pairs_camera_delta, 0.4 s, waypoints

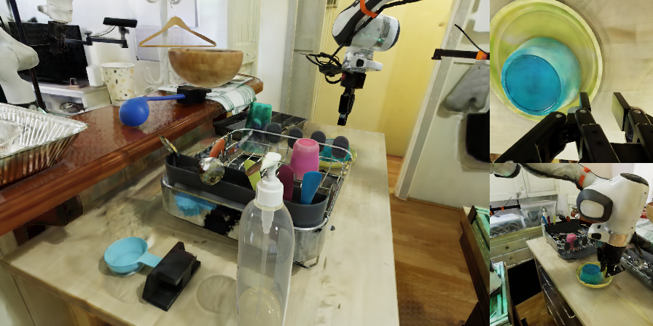R 332 -141 968, -16 95 26, 47 -15 87, 26. Camera 390, 3 -90 -44

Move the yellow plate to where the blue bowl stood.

position x=-15 y=+68 z=+32 rotation rx=-2.5 ry=+2.0 rz=+1.5 grip=+1
